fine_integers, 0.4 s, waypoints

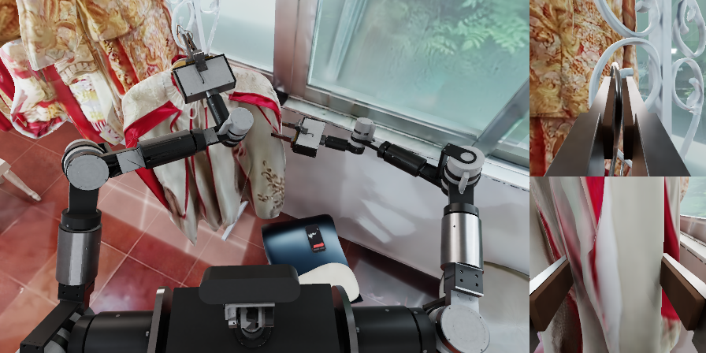R 698 -85 677, 34 94 0, 94 -34 0, 54. L 685 171 1049, 83 39 40, 43 -90 0, 4. Camera -101 -18 1558, 56 -2 -83, -2 -100 1
69836,-8521,67716,-14605,-10258,-14518,5441,68490,17055,104911,-15002,-3379,-23024,384

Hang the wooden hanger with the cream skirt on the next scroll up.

69555,-8789,67905,-14600,-10276,-14534,4856,68199,16832,105082,-15032,-3372,-23018,0
